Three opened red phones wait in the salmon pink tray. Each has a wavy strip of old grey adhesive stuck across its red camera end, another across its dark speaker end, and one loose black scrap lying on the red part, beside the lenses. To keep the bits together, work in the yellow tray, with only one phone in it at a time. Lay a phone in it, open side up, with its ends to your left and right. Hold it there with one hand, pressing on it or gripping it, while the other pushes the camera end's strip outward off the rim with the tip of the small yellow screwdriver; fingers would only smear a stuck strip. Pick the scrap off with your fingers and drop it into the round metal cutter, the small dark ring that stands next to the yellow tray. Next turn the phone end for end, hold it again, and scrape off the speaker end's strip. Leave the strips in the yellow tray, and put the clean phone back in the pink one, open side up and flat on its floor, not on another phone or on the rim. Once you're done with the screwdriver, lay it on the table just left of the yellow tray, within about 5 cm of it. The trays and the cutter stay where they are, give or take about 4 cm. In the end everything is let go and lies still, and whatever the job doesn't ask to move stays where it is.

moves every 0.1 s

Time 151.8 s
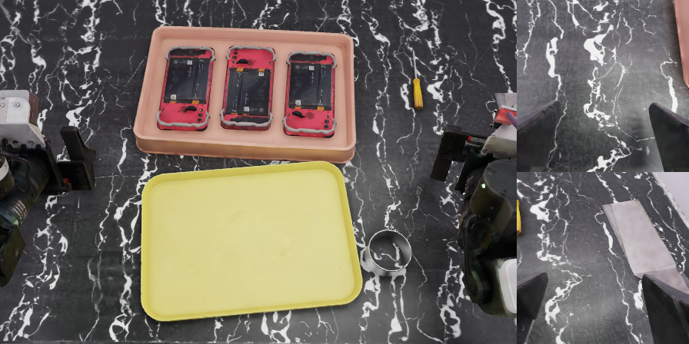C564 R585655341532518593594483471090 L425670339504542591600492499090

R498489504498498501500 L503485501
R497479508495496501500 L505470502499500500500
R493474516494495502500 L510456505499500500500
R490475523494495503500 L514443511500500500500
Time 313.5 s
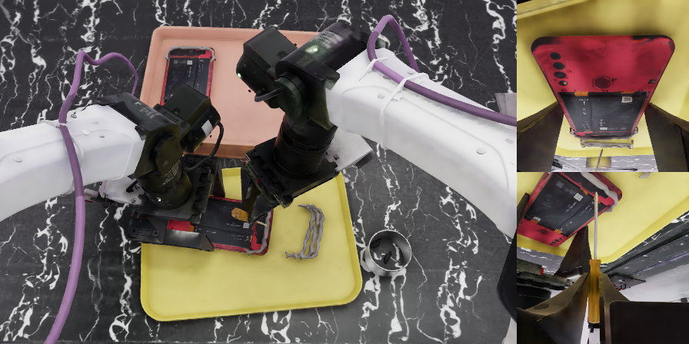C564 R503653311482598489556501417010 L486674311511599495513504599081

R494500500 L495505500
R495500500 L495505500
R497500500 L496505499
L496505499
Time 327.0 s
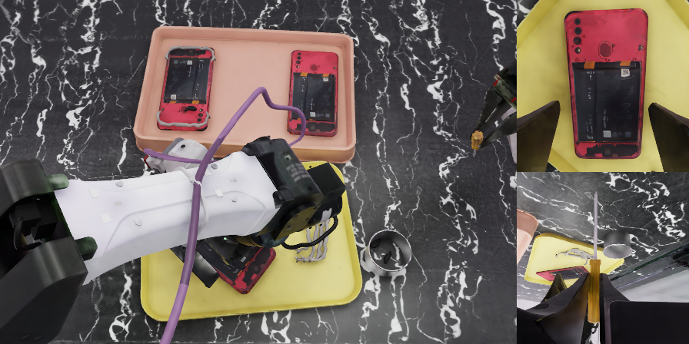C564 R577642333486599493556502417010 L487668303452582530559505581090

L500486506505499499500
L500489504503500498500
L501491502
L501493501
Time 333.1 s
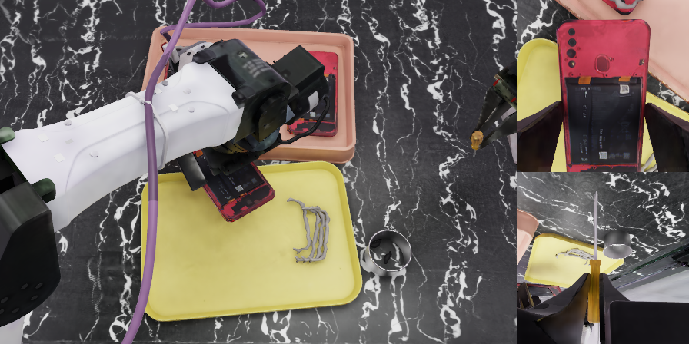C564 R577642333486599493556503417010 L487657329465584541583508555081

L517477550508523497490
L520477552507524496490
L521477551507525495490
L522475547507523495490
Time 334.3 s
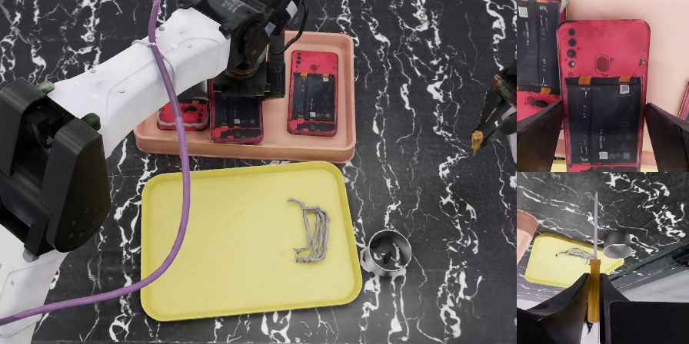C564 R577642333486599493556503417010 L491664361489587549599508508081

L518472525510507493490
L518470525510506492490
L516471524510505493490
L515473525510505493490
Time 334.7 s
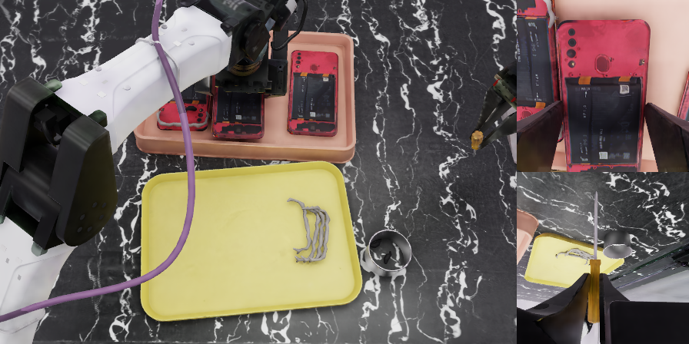C564 R577642333486599493556503417010 L492665364492587549600508503081

L514473525510504493490
L515472524510504493490
L516471524510504492490
L516469522510503492490
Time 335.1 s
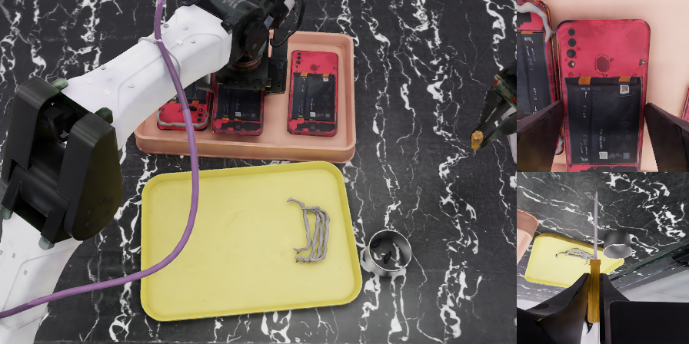C564 R577642333486599493556503417010 L492667367493587549600508500081

L515469519510503492490
L514468517510502493490
L514468516509502493490
L514468515509501493490
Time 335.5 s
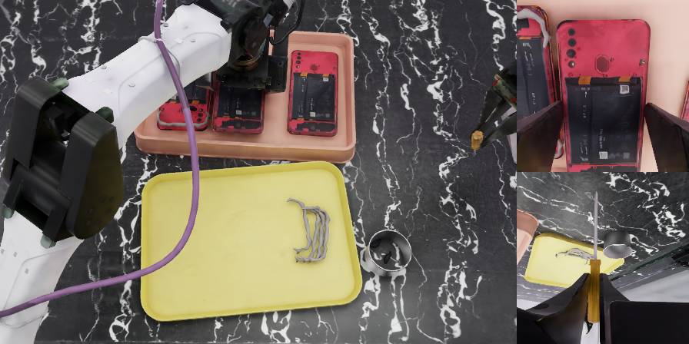C564 R577642333486599493556503417010 L493667368494587550600507499081

L514468515509501493490
L511471513508501494490
L508477509507501496490
L505483505505501497490
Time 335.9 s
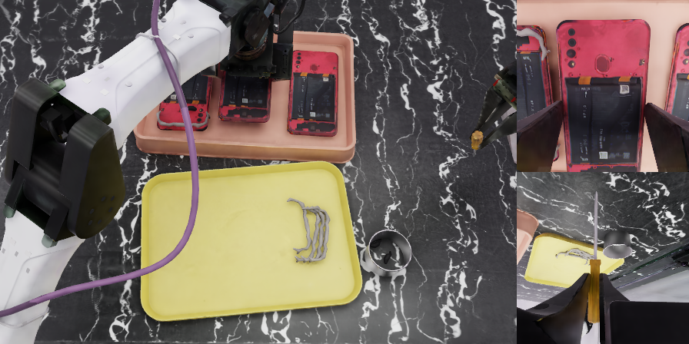C564 R577642333486599493556503417010 L495663371498584554600503499081

L503487503503500498490
L502488501
L501489500
L501489499
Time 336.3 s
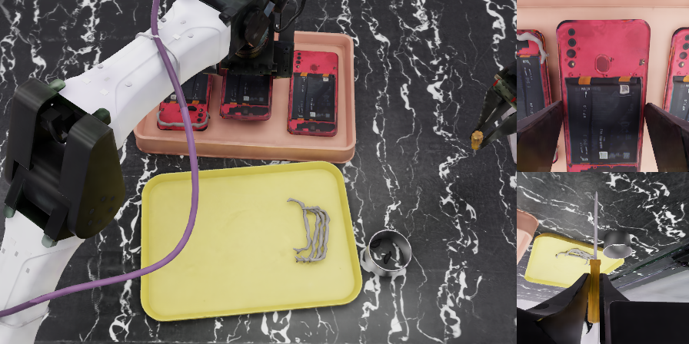C564 R577642333486599493556503417010 L496663371499584555600502499081

L501490499
L501491499
L501494499
hold
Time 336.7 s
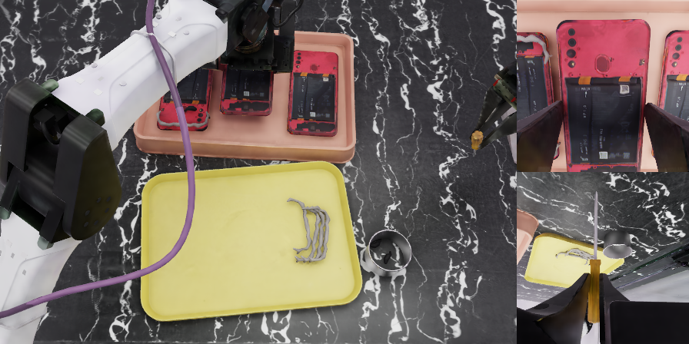C564 R577642333486599493556503417010 L496659372500583556600501499081

L499502499
L499504498
L499505498
L499504498
L498504499
L498504499
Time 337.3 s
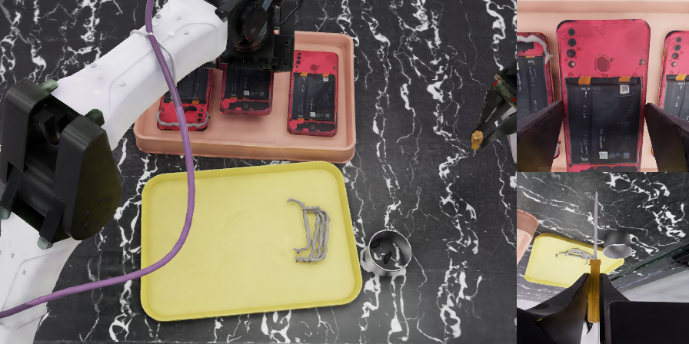C564 R577642333486599493556503417010 L496659372500583556600501499081

L499504499
L500504499
L500503500
L500513500
L501524499
L501532499
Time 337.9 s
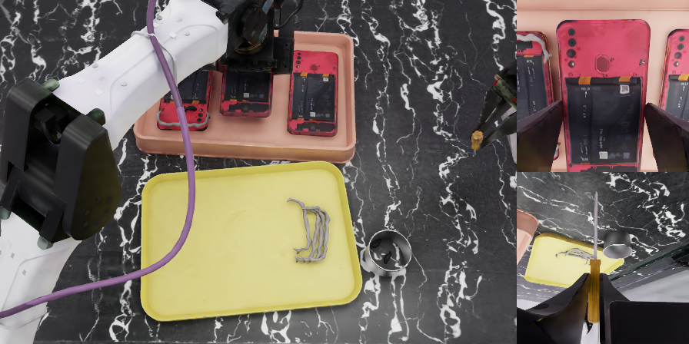C564 R577642333486599493556503417010 L496662371499583555600502499081

L501536499
L502525503
L504518506503500498490
L504510506504500498490
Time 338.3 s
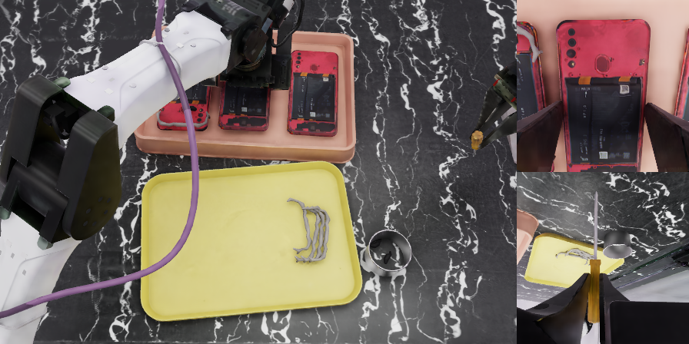C564 R577642333486599493556503417010 L495669370499584554600502499081

L503508505503500498490
L501507503
L500506500
L500506500500500500514
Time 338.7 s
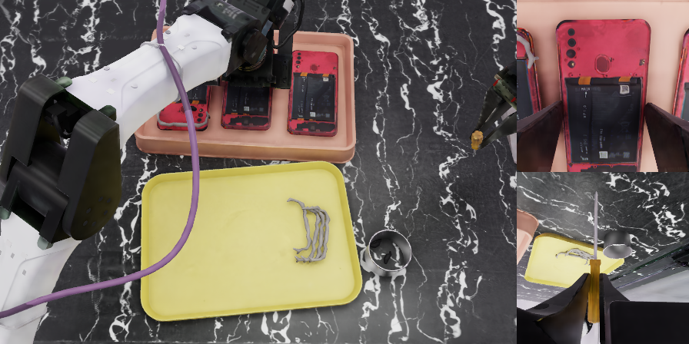C564 R577642333486599493556503417010 L496670371500583556600501499081

L500506499500500500510
L499506500500500500509
L499506499
L498506498
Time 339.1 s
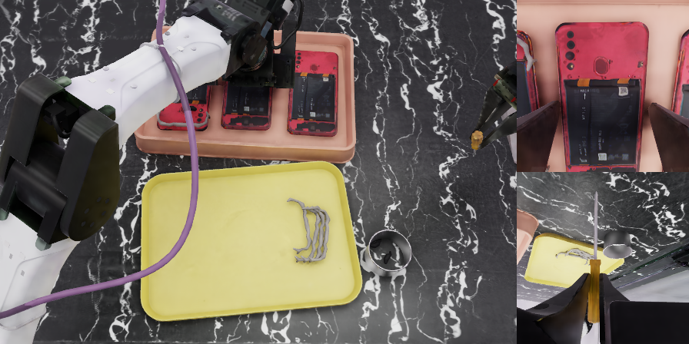C564 R577642333486599493556503417010 L496670372500582557600500499089

L499506497
L498506497
L498494497
L498482498
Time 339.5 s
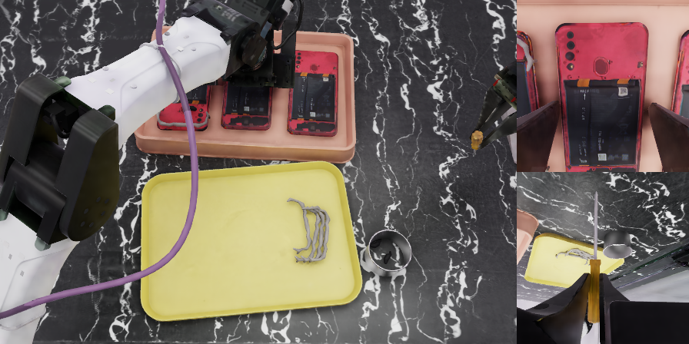C564 R577642333486599493556503417010 L496670372501582557600500499089

L496466497
L494450498497500501500
L480460497494500501500
L466478493489500502500
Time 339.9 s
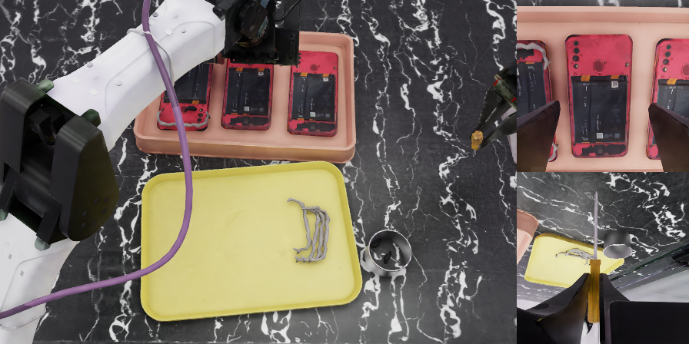C564 R577642333486599493556503417010 L496656373502581558600498499089

L453505488484500503500
L448513488482501504500
L454510488484502503500
L465504488487504501500
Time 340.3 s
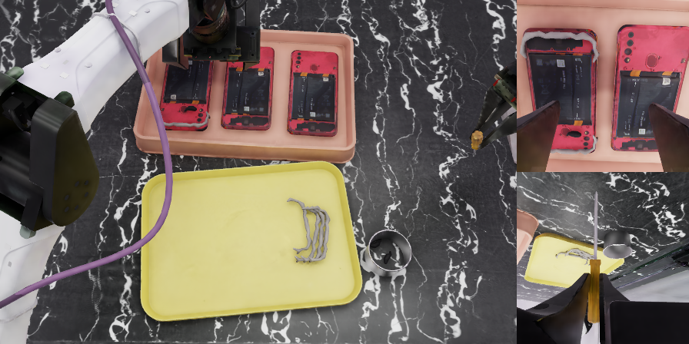C564 R577642333486599493556503417010 L482660373498588547600501503089

L475502487489504501500
L480501488491504500500
L486497490493504500500
L487497491494504500500
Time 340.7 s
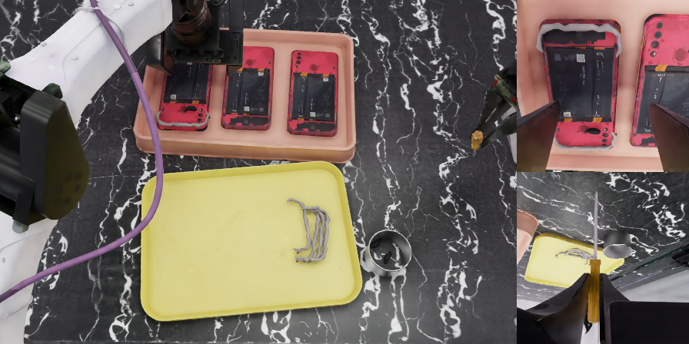C564 R577642333486599493556503417010 L476662371498591541600501501089

L487495492495503500500
L487495493495503500500
L486496493495502500500
L486495493495502500500
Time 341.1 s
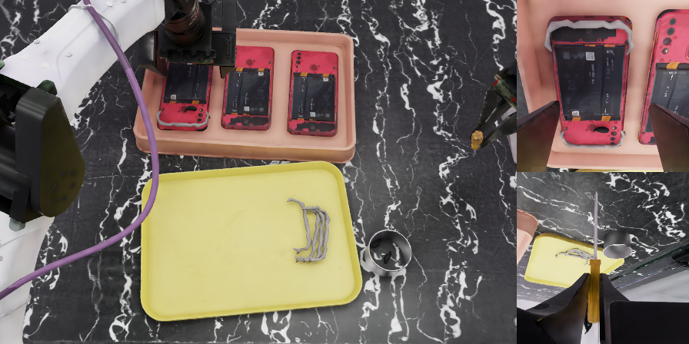C564 R577642333486599493556503417010 L474662371498592538600501501089

L486495493495502500500
L489495493496502500500
L492494493497502500500
L495494494497502500500
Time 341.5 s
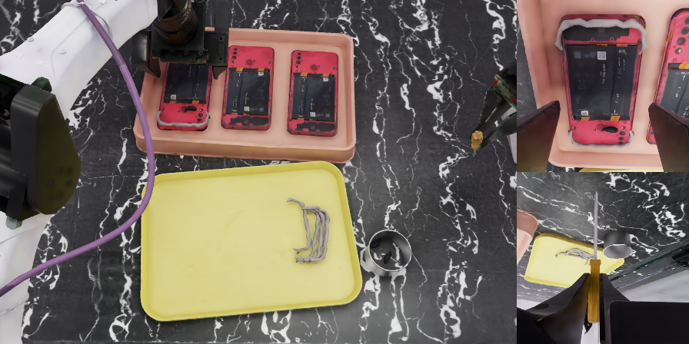C564 R577642333486599493556503417010 L471663370498593536600502501089

L496493494498502500500
L497492495498502500500
L497492496
L497492496
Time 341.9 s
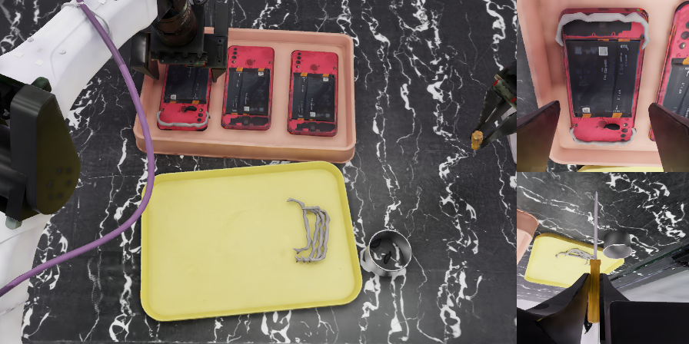C564 R577642333486599493556503417010 L471663369498594535600503500089

L498492499
L499492501
L500493503
L501496502
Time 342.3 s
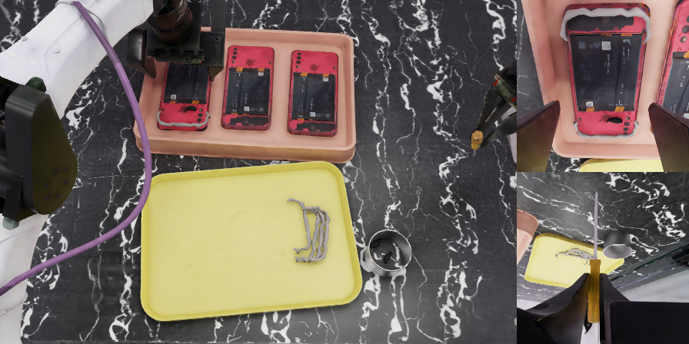C564 R577642333486599493556503417010 L470661369498594534600502499089

L501499502
L501502501
L501502501
L500503500
L500503500
L500503500
L500503500
L500503500
L500503500
L500503500
L501510501502500500500
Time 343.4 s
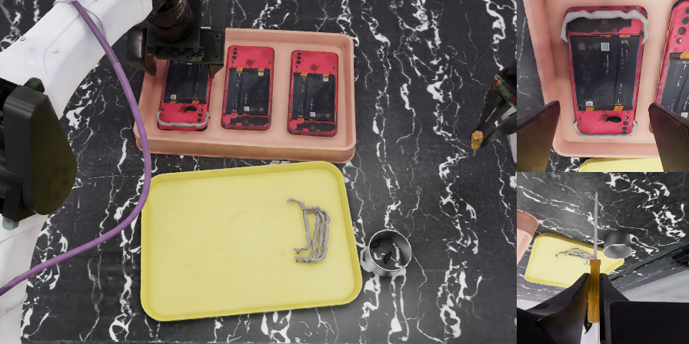C564 R577642333486599493556503417010 L470660369499594535600502499089

L501517502504499500500
L502518503504499500500
L503513505505499499500
L505505510507499498500
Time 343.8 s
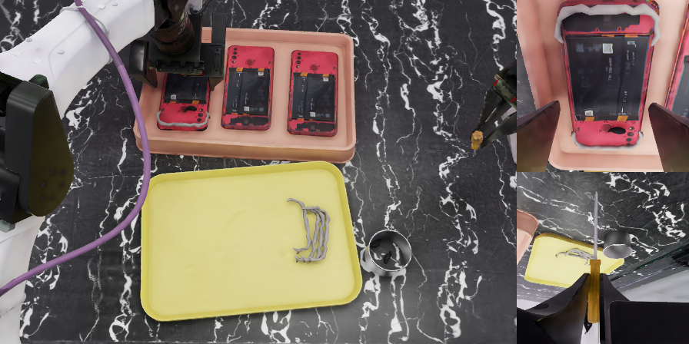C564 R577642333486599493556503417010 L470667368498594534600502499089

L504505508507499499500
L503505506505499499500
L503504505505499500500
L503503505505499500500
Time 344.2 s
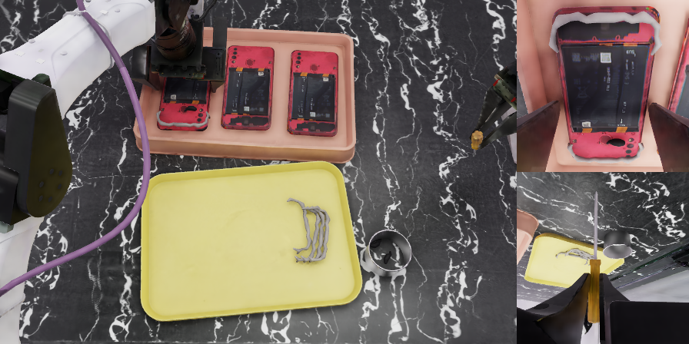C564 R577642333486599493556503417010 L470669369499593536600501499089

L502504504504499500500
L501502503503499500500
L501502503
L502503502
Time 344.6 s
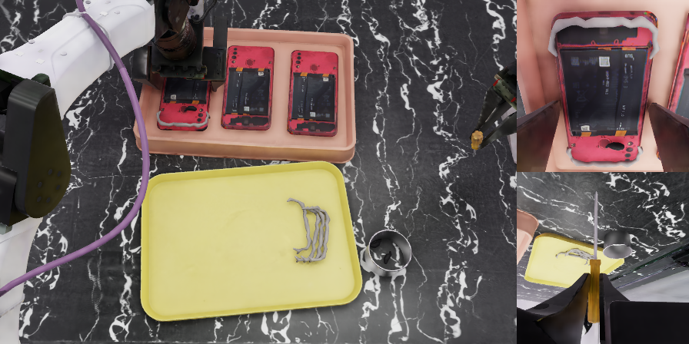C564 R577642333486599493556503417010 L470670370500593538600501499089

L501503501
L501503500
L501503500
L501503500
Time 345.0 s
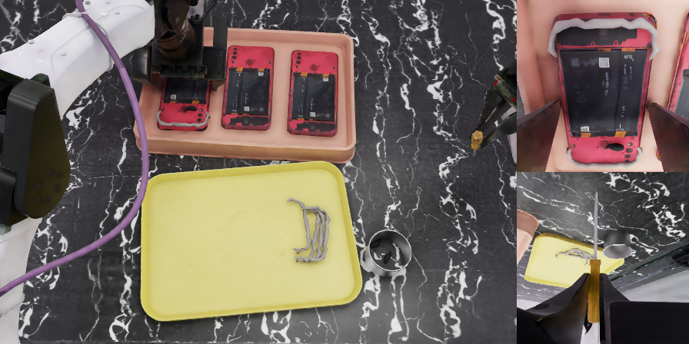C564 R577642333486599493556503417010 L470670370500592538600501499089

L500503500
L499503500
L499502500
L499503499
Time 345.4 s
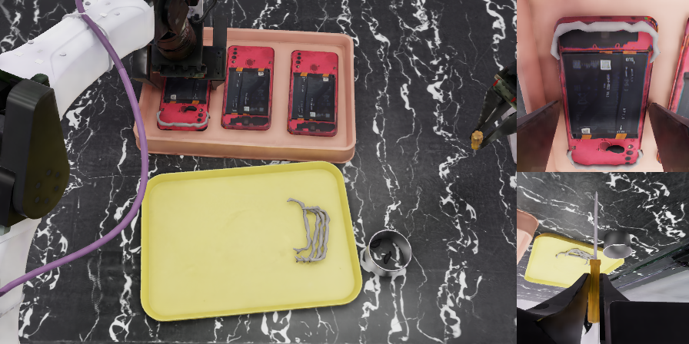C564 R577642333486599493556503417010 L470670370499592540600501500089

L500502499
L500502499
L500501500500500500500
L500499502500499498500
L500499502500499498473
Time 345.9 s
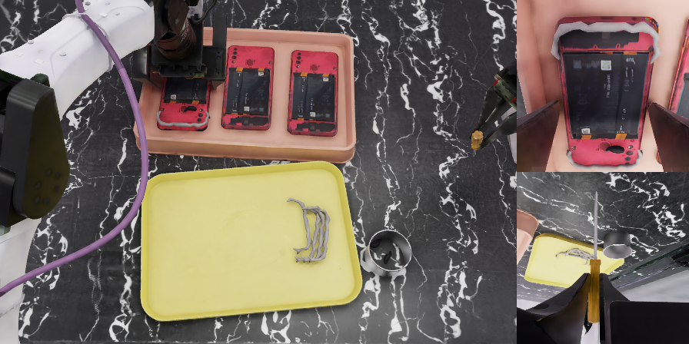C564 R577642333486599493556503417010 L470670371499592540600501500089

L501499502500499499473
L503499501500500499479
L503499501500501499482
L501499501500500499482
L501499502500500499482
L501489501
L502479500
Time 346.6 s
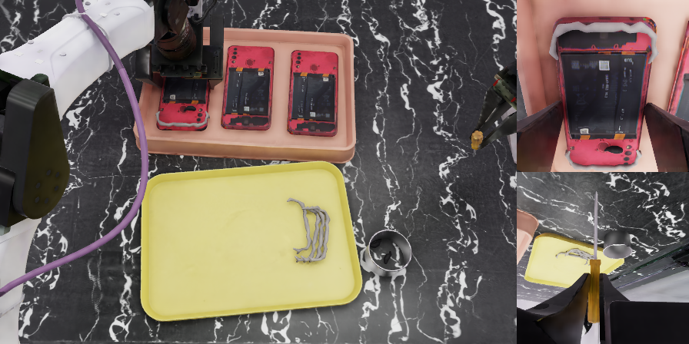C564 R577642333486599493556503417010 L470669370499592539600501501081

L502462499500501500490
L502448500
L501450499500502501490
L499460495
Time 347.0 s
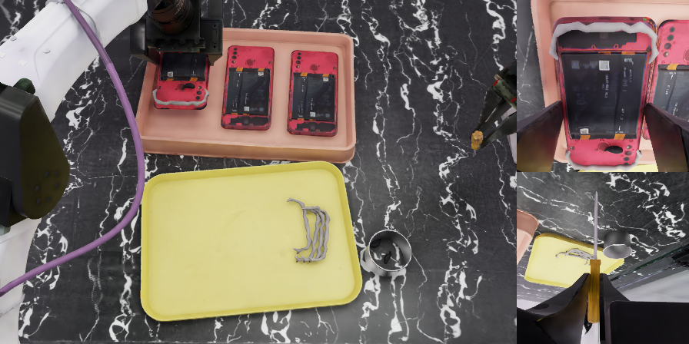C564 R577642333486599493556503417010 L471657373500590543600499501081

L497482491496501503490
L496500489494501503490
L497508491494501503490
L498508495496501503490
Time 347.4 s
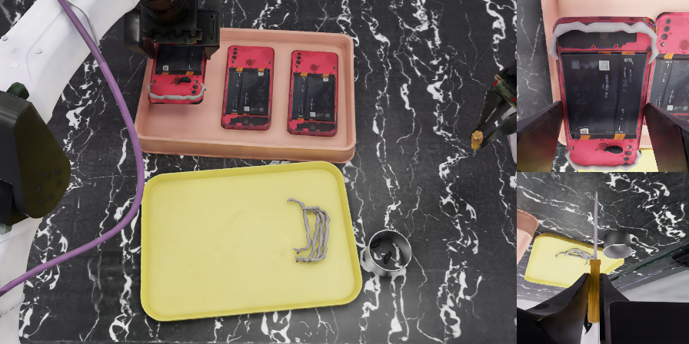C564 R577642333486599493556503417010 L470651371500591541600500501081

L500505498498501502490
hold
hold
L501498501
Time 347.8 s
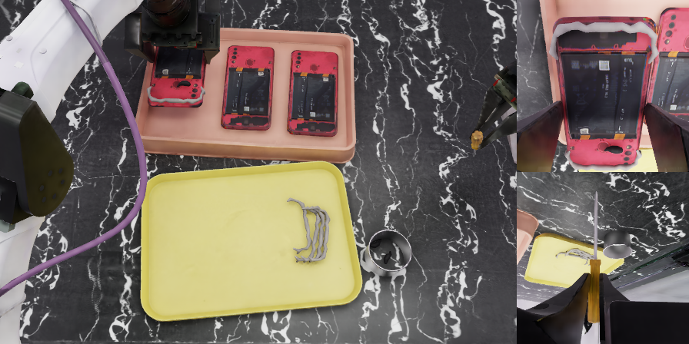C564 R577642333486599493556503417010 L470652370499592539600501501081

hold
hold
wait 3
L502498488500495500490
L505497475500489500490
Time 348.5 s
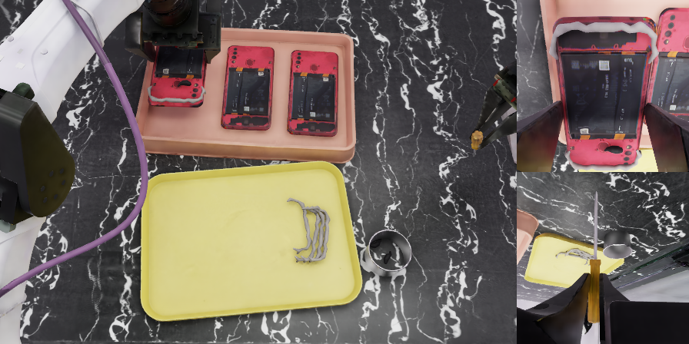C564 R577642333486599493556503417010 L470653369497592538600503502081

L507496461500482500490
L511484455503476498490
L510472471508478496490
L508470475510475495490
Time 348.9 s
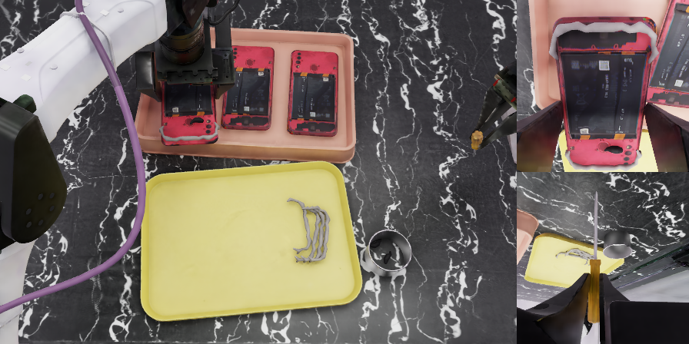C564 R577642333486599493556503417010 L474656356489594532599507514081

L505477472509471496490
L500487476506476498490
L500491470504474499490
L503492464504472499490
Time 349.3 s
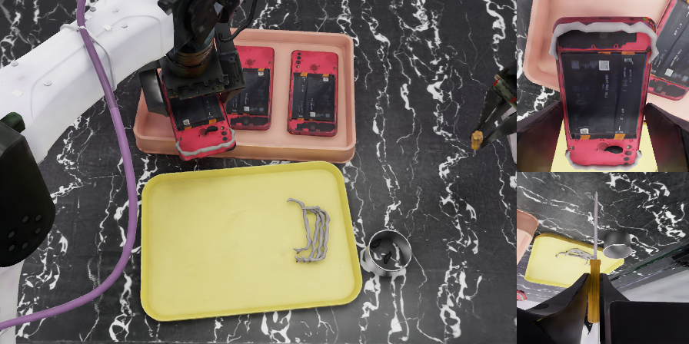C564 R577642333486599493556503417010 L477653349484593534594504533081

L501492454503468499490
L501491448503466499490
L500490448503464499490
L498491449503463500490
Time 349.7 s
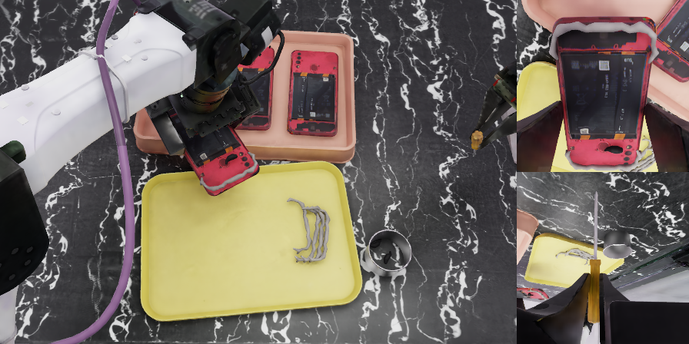C564 R577642333486599493556503417010 L483654334475592529581503558081

L496496448502463501490
L494499447502464502490
L491499458502471502490
L490505462502475502490
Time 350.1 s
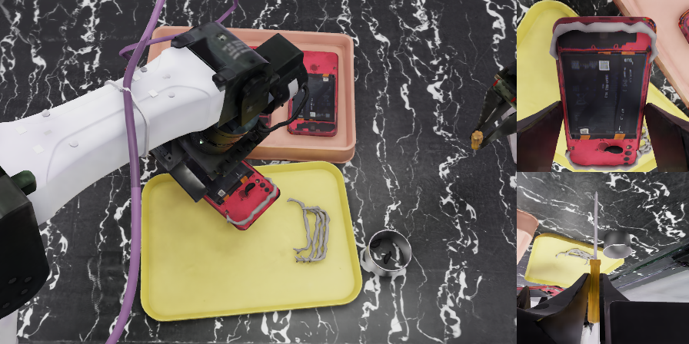C564 R577642333486599493556503417010 L487656321469592523563502577081

L489509468502479502490
L489513469501482502490
L491512472501484502490
L494507478502488501490
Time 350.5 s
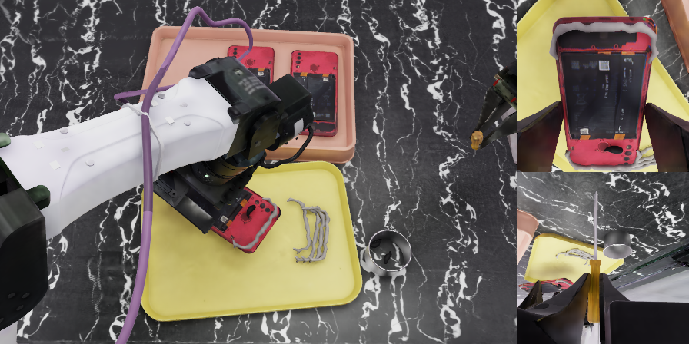C564 R577642333486599493556503417010 L486661315464591518553504585081

L495505483502490499490
L494505486502491499490
L493504487501493499490
L494503487500494499490
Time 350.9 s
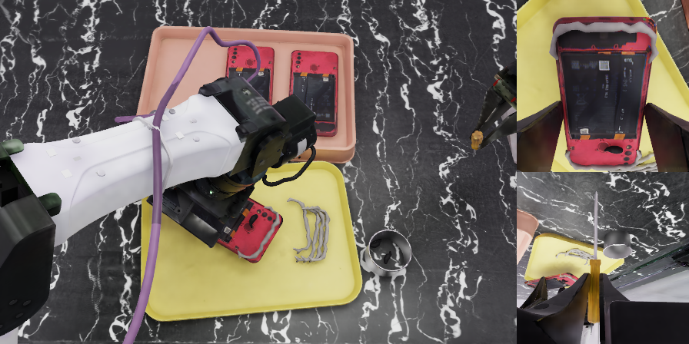C564 R577642333486599493556503417010 L487665312463591517547502588081

L495502487500495499490
L494502486500495500490
L494502485499495500490
L493501486499495500490
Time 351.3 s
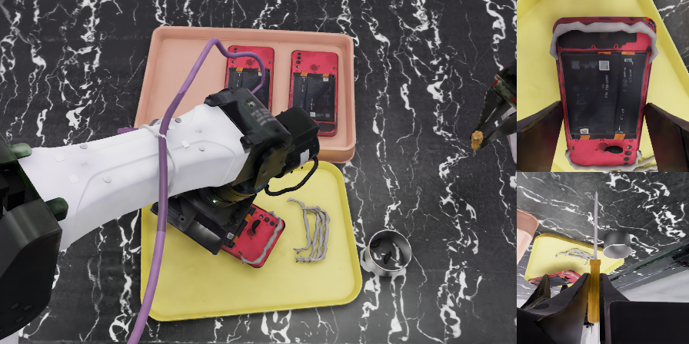C564 R577642333486599493556503417010 L488667310463591518546501589081

L492499488499496500490
L491499490499496500490
L491497490498497500490
L491496490498497500490
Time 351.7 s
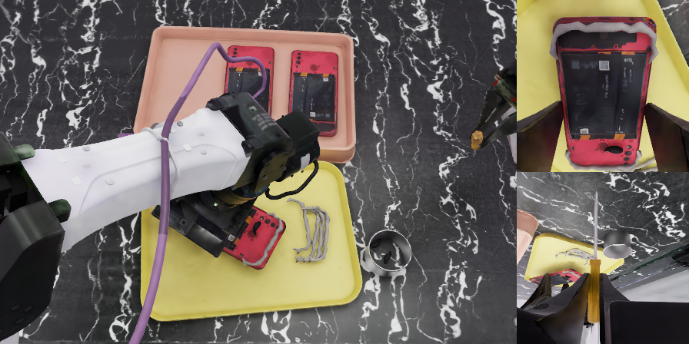C564 R577642333486599493556503417010 L488668310463591518545501589081

L491496490498497500490
L491496490498497500490
L492496491498497500490
L495496494
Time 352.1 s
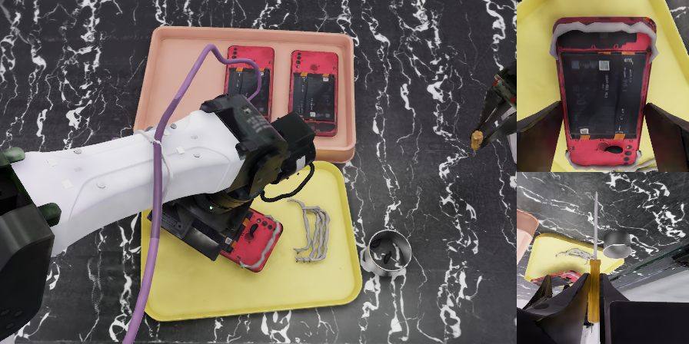C564 R577642333486599493556503417010 L487667308463591517543500590081

L496497496
L495500496
L496501497
L497501498
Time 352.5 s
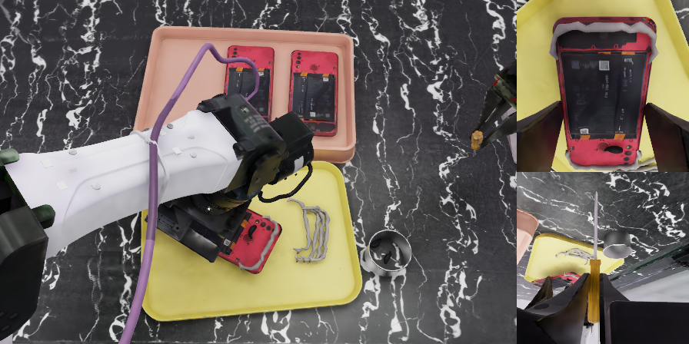C564 R577642333486599493556503417010 L487666307463592516542502591081

L498501499
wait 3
L500507501
L500514501
L500520501
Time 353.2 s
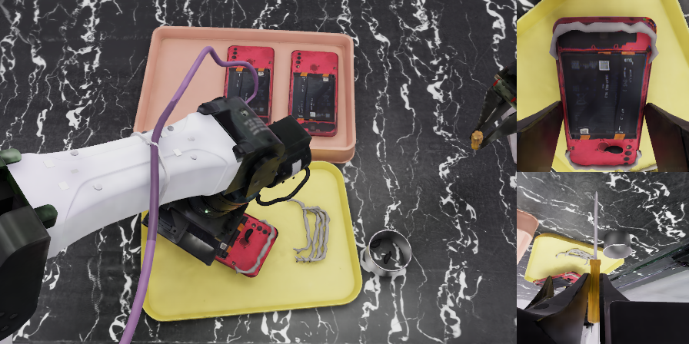C564 R577642333486599493556503417010 L485667307461591515542503591081

L503523503
R487501495 L506521505
R473503490499500501490 L507519506
R461504485 L507516506
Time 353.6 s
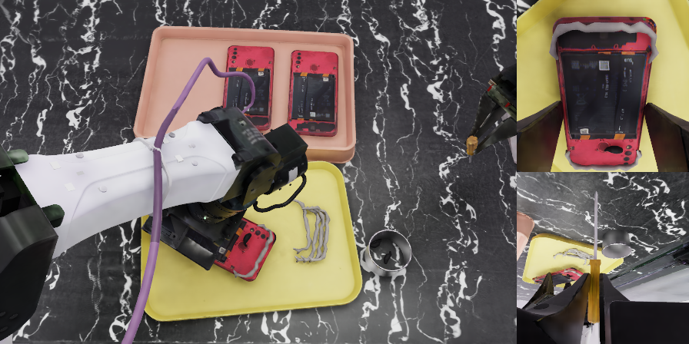C564 R574645331486598490556500417010 L485671306462591515542503591081

R453500484501500502490 L505514505
R452496486504501502490 L504513504
R465494492505503502490 L504512503
R465496492504504502490 L503512503
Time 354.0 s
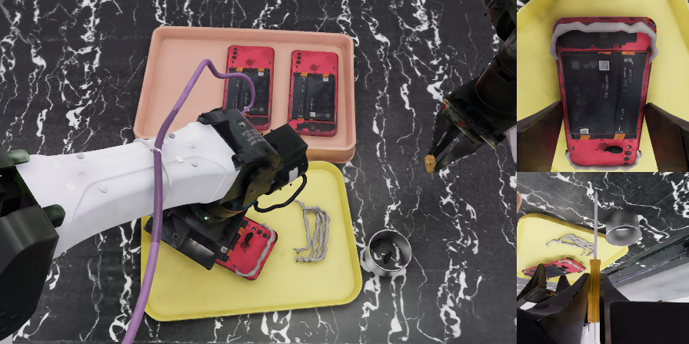C564 R561646326485598489559500419010 L486671307463592516542502591081

R463498491503504502490 L503511503
R456500487502503502490 L503510503
R462498490502503502490 L502507502
R462497491503503502490 L501503502499499497490
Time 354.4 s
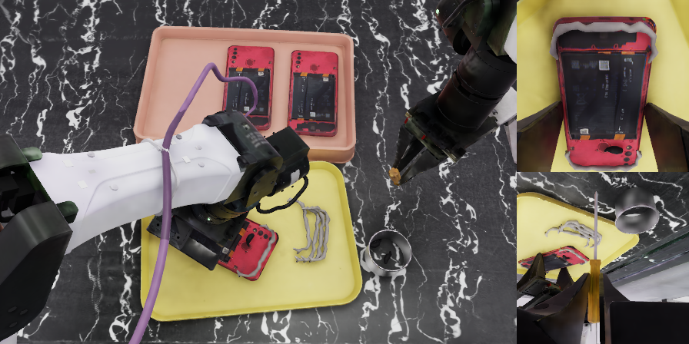C564 R550648322485598488559499419010 L486674307462591515542502591081

R462497491503504503490 L501503503497497493490
R457499487502504503490 L500504503496494490490
R463497489502503503490 L500504502495494490490
R463497489502504503490 L499504503495493488490
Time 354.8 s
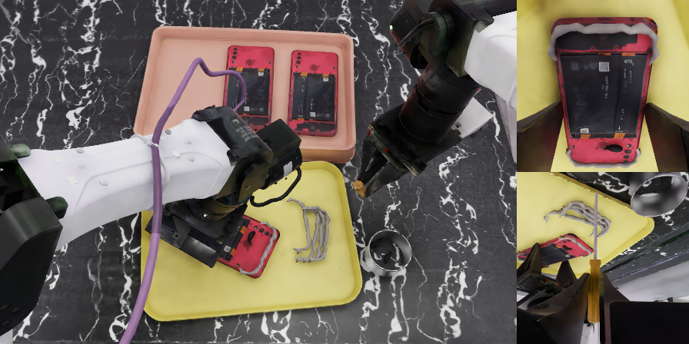C564 R540649319484598488559499419010 L486674307467593512539502592081

R462498490502504503490 L499504503494493488490
R456499486502504503490 L497504502494491486490
R462497488502503503490 L498504502495493488490
R462497489501504503490 L497504502495492488490
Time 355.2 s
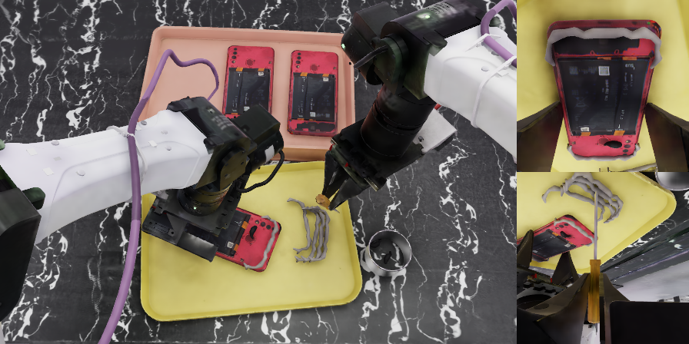C564 R528650314484598488559500419010 L487674309479597506533501595081

R462498491501504503490 L496503501495492488490
R456499489501504503490 L495504501494491487490
R462499491501503503490 L495503500495493490490
R464501496501503503490 L495503500495492489490
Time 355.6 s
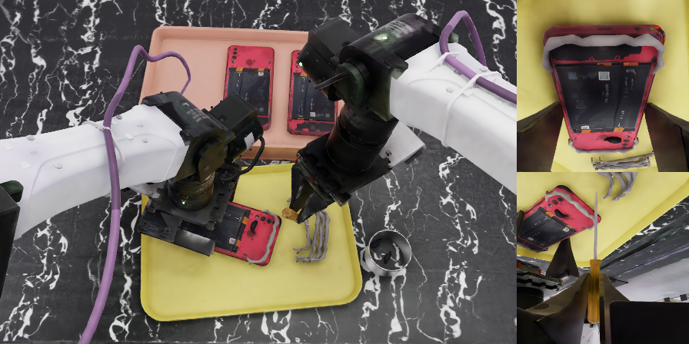C564 R518650310483598488559500419010 L487674310490599502527501596081

R468503502500504503490 L494503499495492489490
R468503504500503502490 L494503499495491489490
R469501504501502503490 L494503499495492490490
R472498504501502503490 L494503498496493493490
